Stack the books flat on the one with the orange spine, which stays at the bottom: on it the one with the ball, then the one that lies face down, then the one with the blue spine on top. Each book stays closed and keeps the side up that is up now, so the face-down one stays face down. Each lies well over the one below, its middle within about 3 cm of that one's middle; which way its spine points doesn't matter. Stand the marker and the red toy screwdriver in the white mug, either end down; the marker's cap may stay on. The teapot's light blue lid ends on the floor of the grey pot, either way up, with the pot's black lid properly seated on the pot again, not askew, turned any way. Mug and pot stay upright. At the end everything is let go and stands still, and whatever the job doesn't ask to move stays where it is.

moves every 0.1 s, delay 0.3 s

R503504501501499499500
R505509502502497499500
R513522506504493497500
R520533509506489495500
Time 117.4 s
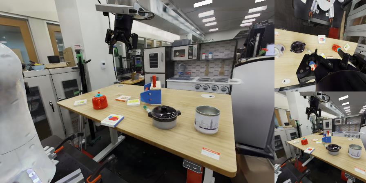C517 R478502388472596505414472542088e413418301

R530551513509484493500
R536563516510480491500
R541574519512476490500
R542579523513474489500
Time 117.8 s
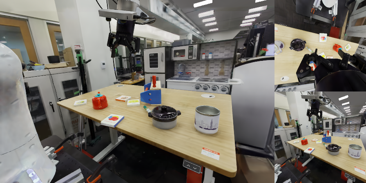C517 R483509390476597508409474533088e415418304

R543581525514473489500
R544581526514474489500
R543575524512476489500
R542569522511477490500
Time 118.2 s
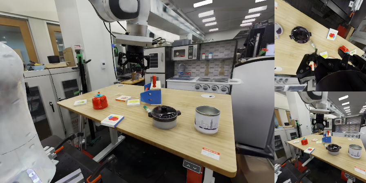C517 R494528395483597515402482510088e421418312

R535558520509481491500
R531548520507485492500
R524536517505490494500
R517527516504493496500
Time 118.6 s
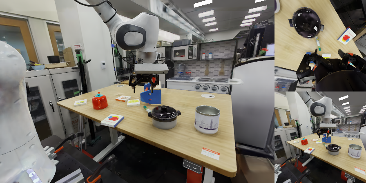C517 R506554400488596526402493481088e433421331

R512518513503496497500
R509511511503497498500
R507506508503499499500
R506503507
